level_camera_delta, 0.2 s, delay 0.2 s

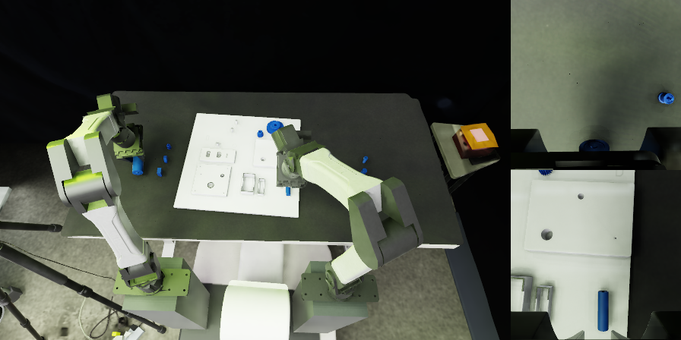R 88 818 444, -3 91 42, 100 5 -2, 28. L -392 838 554, -4 94 35, 99 -1 14, 30. Camera 878, -1 85 52, 100 1 0

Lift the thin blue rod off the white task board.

R505515494496500496499 L502517489495501500470
